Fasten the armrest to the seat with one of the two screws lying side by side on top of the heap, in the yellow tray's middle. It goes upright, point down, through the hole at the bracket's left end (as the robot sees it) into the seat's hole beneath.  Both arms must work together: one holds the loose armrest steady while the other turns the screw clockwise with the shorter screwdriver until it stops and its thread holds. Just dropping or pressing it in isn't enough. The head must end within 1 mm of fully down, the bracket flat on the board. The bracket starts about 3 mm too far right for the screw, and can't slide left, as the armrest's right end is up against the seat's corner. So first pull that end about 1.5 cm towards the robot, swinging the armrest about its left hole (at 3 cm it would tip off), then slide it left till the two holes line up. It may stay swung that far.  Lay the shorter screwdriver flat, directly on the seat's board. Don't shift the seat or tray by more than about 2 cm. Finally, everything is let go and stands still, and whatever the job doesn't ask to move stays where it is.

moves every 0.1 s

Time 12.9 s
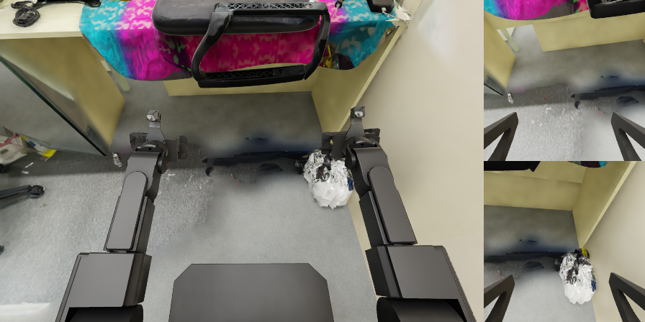C559 R574633351510553584599486497099e578609234 L441633350493554584599513500099e432610232

B505500500
B510501500
L499501500 B515502500
B519502500
B520503500
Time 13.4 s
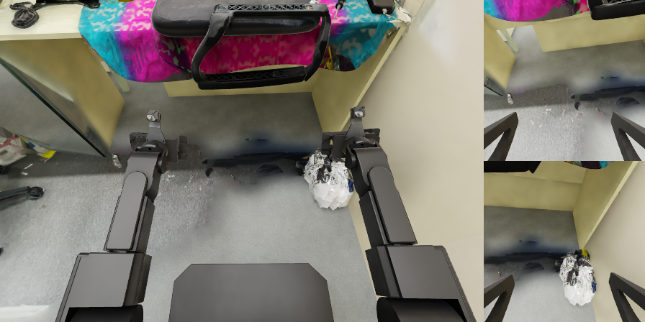C560 R577631351509553584599486498099e583607233 L444631348493554584599513501099e437608230

B521503500
B520503500
B520503500
B520503500
B520503501
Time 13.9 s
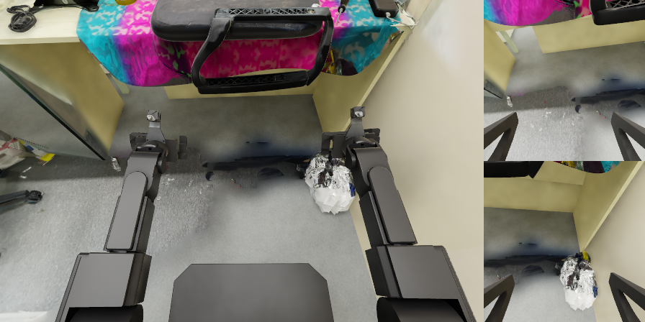C560 R574626352510553584599486497099e578602235 L441626351494554584599513499099e432603234

B521503501
B521503501
B521503500
B521503500
B520503500
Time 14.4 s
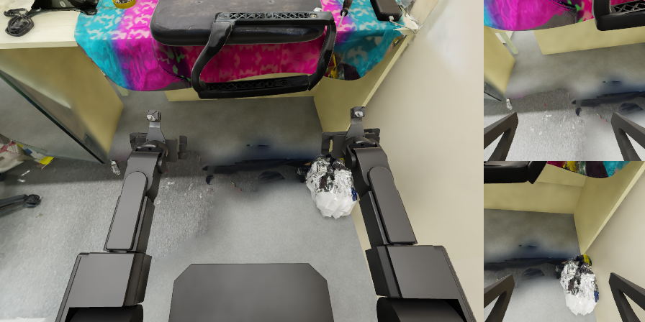C560 R577634349509553584599486498099e583610231 L444634346493554584599513501099e437611229

B520503501
B520503501
B520503500
B520503500
B520503501
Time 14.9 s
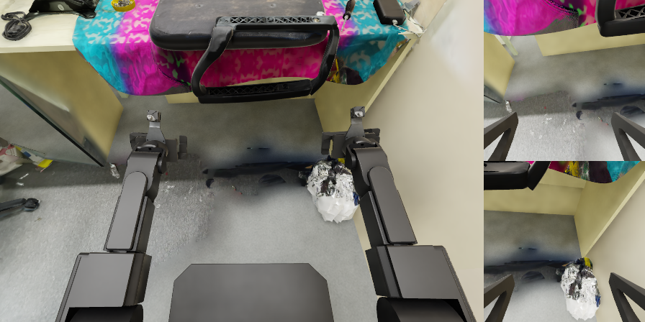C560 R574631350510553584599486497099e579607233 L441631348493554584599513500099e433608231

B521503501
B521504500
B521504501
B521504501
B520503501
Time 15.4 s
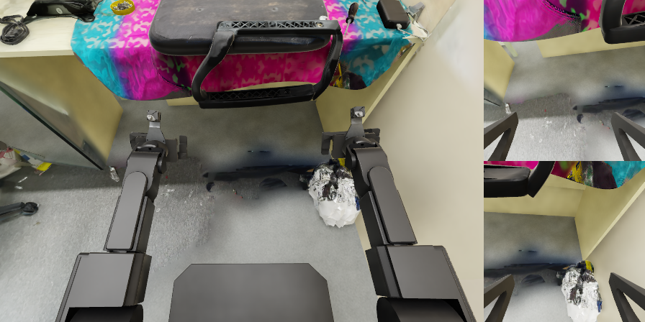C560 R577630350510553584599486497099e581606232 L444630348494554584599513500099e435607231

B520503500
B520503500
B520503501
B520503501
B521503500
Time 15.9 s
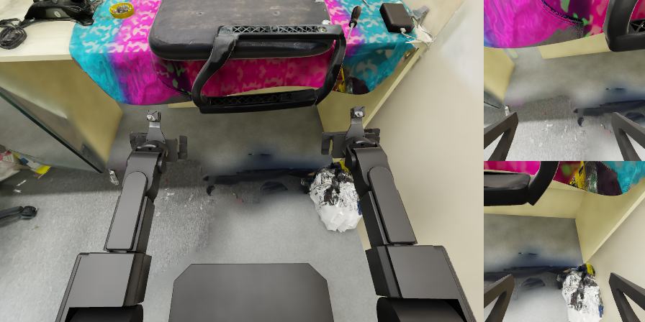C560 R577630352511553584599486497099e581606235 L444630351494554584599513499099e435607234

B521503500
B521503501
B521503501
B515503500
B510502500
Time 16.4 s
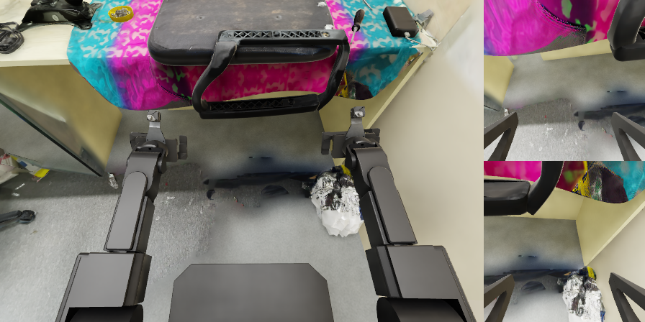C560 R575633355509553584599486499099e582609237 L442633351492554584599513501099e436610233

B506502500
hold
hold
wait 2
R494489493499492500500 L489487503494504501494
R487479485498484500500 L477474505488507501494
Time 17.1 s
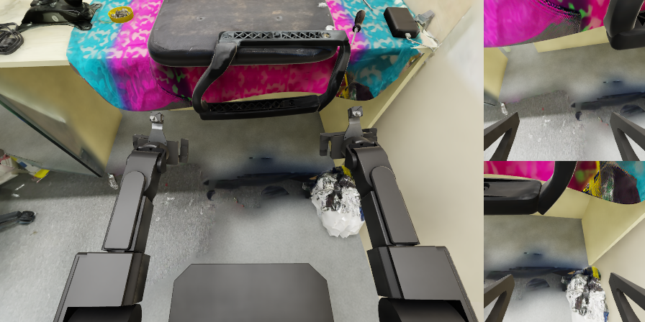C560 R572632353501555583599488507099e584609236 L443635348497563577599511494095e433609235

R491466482500481498500 L464452515491508503489
R492466482500481498500 L460444519493508504493
R488467483500480499495 L466451516491508503490
R486468482499480499495 L468458512489508502493
R488470481499481498495 L467458512489507502489
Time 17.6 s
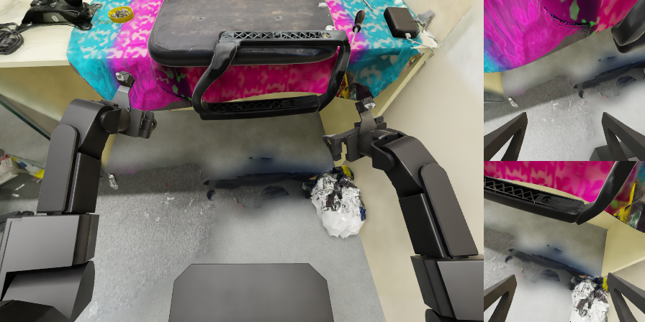C560 R565617344472558576590489542094e599603233 L429615353507579560596511475077e414598249

R488469481499481499500 L463460513489506502493
R487470482499480499500 L465464512488507502489
R488469483500480498500 L464466510487507502493
R488467485500481498500 L465465511487507502489e461448530
R487467485500481499500 L466467510486507502493e451429526
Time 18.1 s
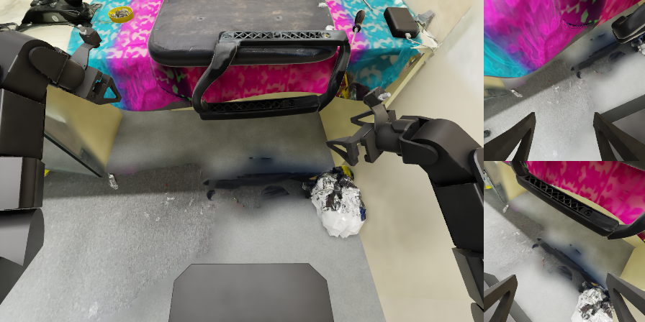C560 R558604333447561559570493571093e613594237 L415597357516590540590503457059e399579263

R486469484499480499495 L460468507484507505489
R487471484499480498495 L457468506484506506493
R488471484500480498495 L472483505490503504500
R487471483499481499500 L483498502496499504500
R487472483499481498500 L498510497e494485499
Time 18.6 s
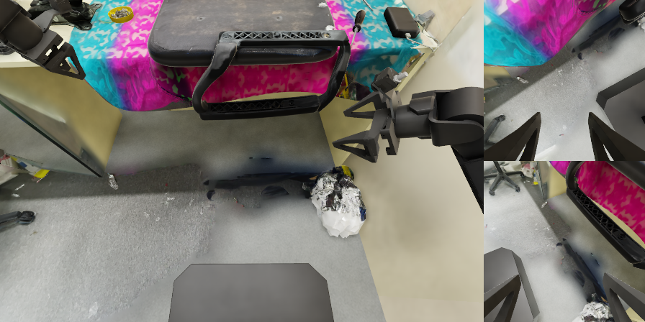C560 R550590324430562534541497591086e622584246 L404586360514596524587500450050e385551271

R486471483499480498500 L501508498e493482499
R488474484499482499500 L494500497
R491479487500485499500 L493492501
R493484488499488499500 L499495502
R496491494500493499500e511479511 Le494479500
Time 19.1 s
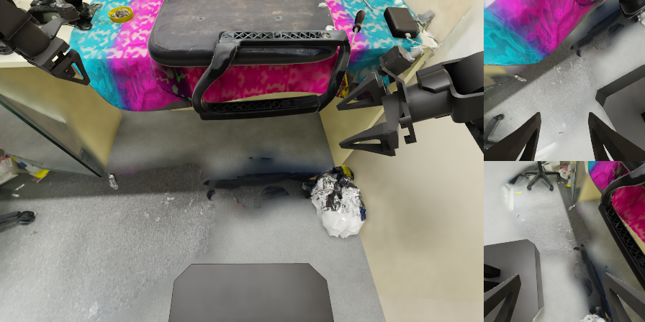C560 R544579317423562512515499599086e627574256 L405587359514596522586499450050e384547271

R498492496500495499494e512478510 Le493475500
R500494493499494497494 L493500497
R497491494500493499500 L501504499
R497493495500494499500 L504504500
R498494496499496499500e506485507 L503504500e497484501
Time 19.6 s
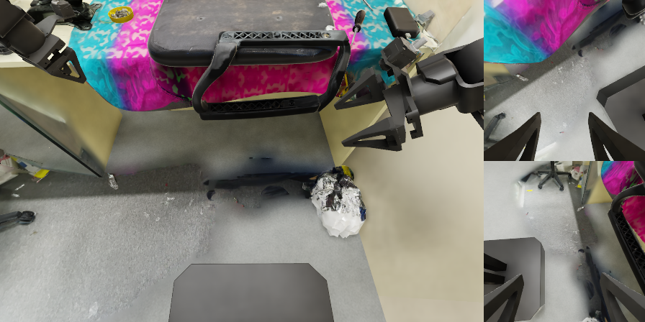C560 R542575314423563504505500600080e629568261 L403587359513597523587500450050e382542271

R499494496500496499500e507483507 L502502500e496481501
R501494496500496499500 L496498498
R499494496499496500500 L497496500
R499497497 L501498501
L503500501e499491501
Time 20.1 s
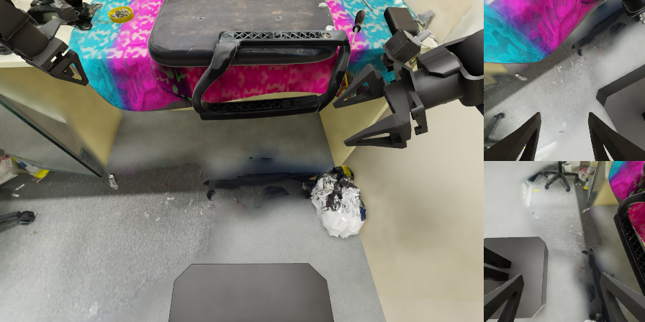C560 R541573313423563500500500600080e631563263 L403588359513597522587500450050e381538272

L502499501e499491501
L498500499
L499502499
L501502499
hold
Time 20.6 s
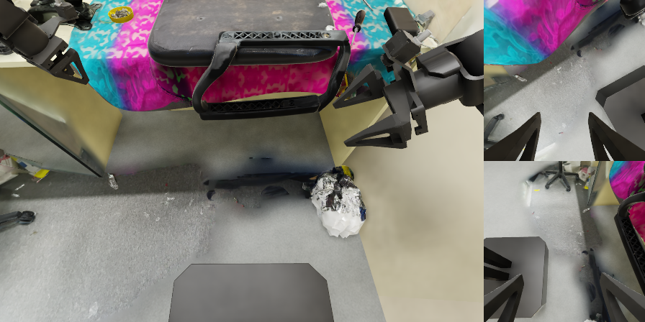C560 R542573313423563499500501600080e631563263 L403587359513597522587500450050e381536272

hold
hold
B506501501
B511502501
B515502501
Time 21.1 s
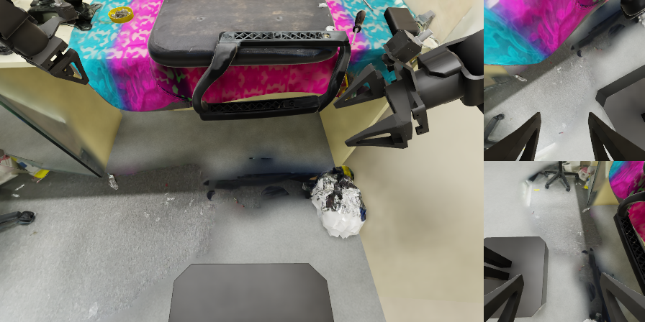C559 R541571310423564500501501600080e630561260 L404585358513597522586500449050e380534272

B519503501
B520503501
B521503501
B521503501
B521503501
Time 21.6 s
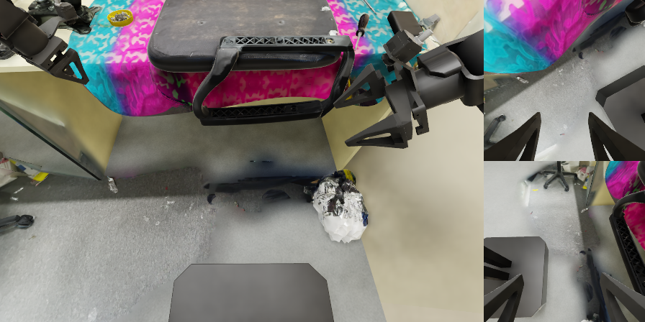C560 R539572310423564499500501600080e628562261 L401586356513597522587500450050e378535269

B520504500
B520504500
B520504501
B520504501
B520503501
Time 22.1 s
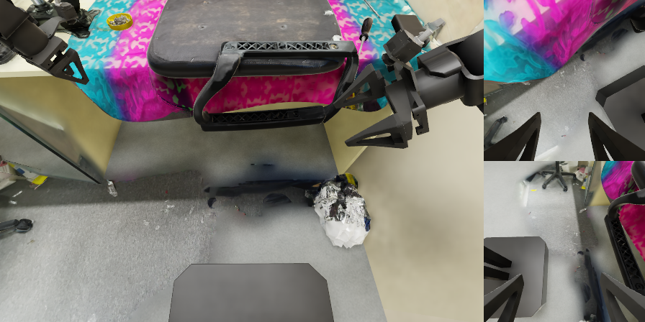C559 R540574309423564500501501600080e629564258 L403588356513597522586500449050e379537270

B520503501
B521503501
B521503501
B521504501
B521504501
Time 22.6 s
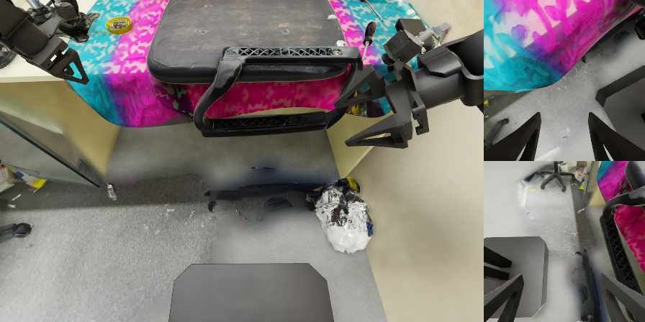C559 R543570312423564500501501600080e632560262 L406585360513597522586500449050e382533274

B520504501
B520503501
B520503501
B520503501
B520503500
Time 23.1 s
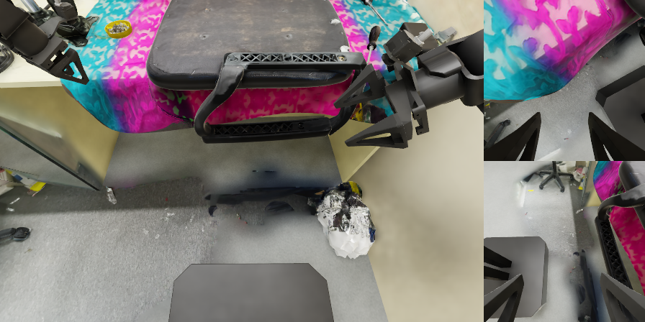C560 R544571306423564500500501600080e633561257 L406585353513597522586500450050e383534266

B520504501
B521504501
B521504501
B521503501
B521503501
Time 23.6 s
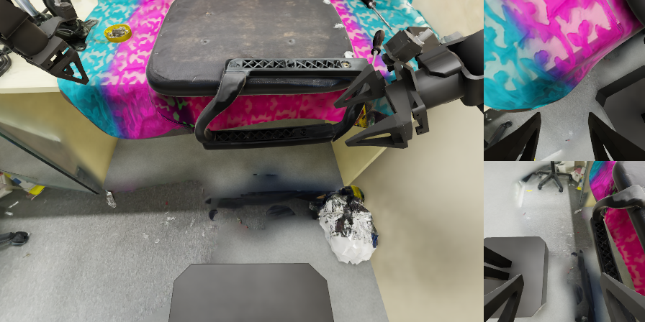C560 R542572310423564499499501600080e631562261 L403586356513597522587500450050e381535269

B520503501
B520503501
B520504501
B520504501
B520504501
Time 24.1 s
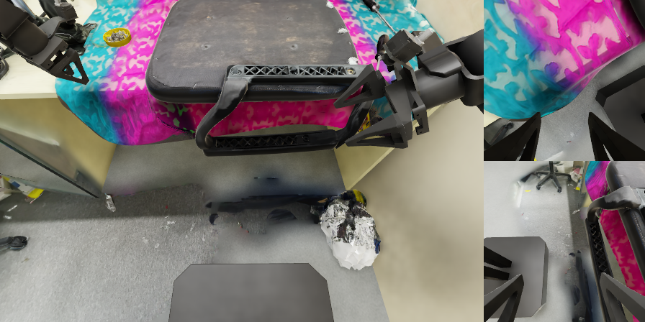C559 R541573315423564500501501600080e630563265 L404587363513597522586500449050e380536276

B521503501
B521503501
B521503501
B521503501
B520504501
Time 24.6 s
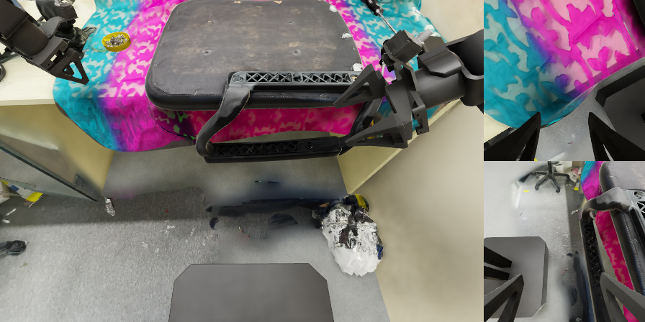C559 R542570310423564499500501600080e632560261 L404585357513597522587500450050e382533269

B520504500
B520504501
B520503501
B520503501
B521503501
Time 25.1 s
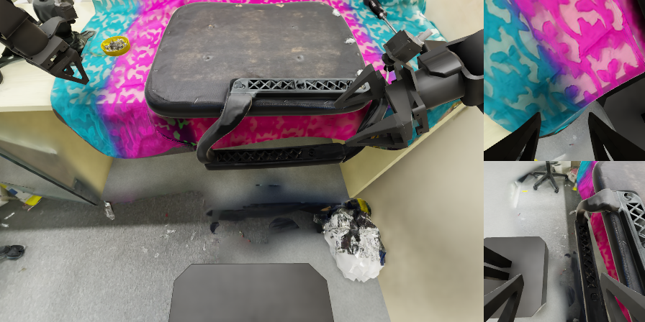C559 R543571310423564501502501600080e632561259 L406585359513597522586500448050e382534273

B521503501
B521504501
B521504501
B520504501
B520504501
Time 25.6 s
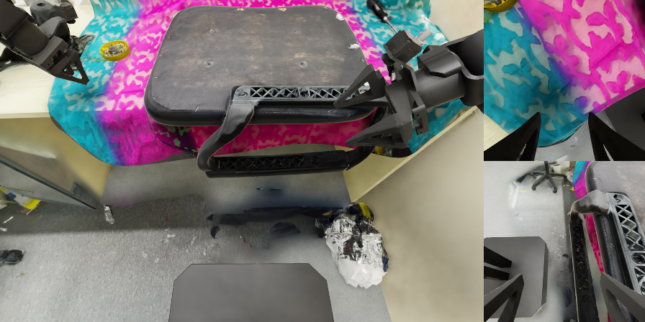C560 R541571310423564499499501600080e630561261 L402585356513597522587500450050e380534268

B520503501
B520503500
B520503501
B521503501
B521503501
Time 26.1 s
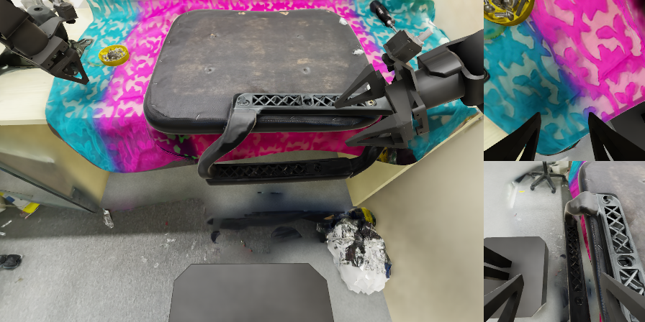C560 R542571310423564499500501600080e631561261 L404586356513597522587500450050e381534269

B521504501
B521504501
B520504501
B520503501
B520503501
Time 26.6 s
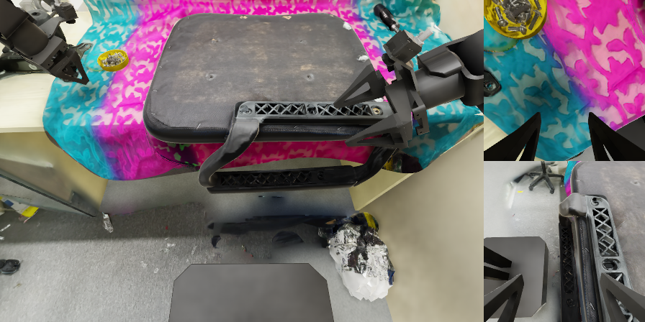C559 R543570309423564500500501600080e632560259 L405584356513597522586500449050e382533269

B520503501
B520503500
B520504501
B520504501
B521504501
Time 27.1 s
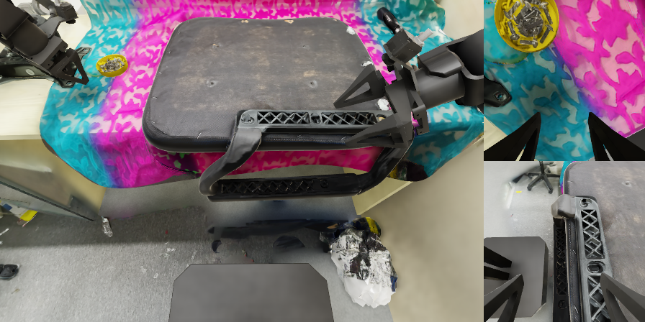C560 R539574309423564500500501600080e629564260 L401588356513597522586500450050e379537269

B521503501
B521503501
B521503501
B520503501
B520504501
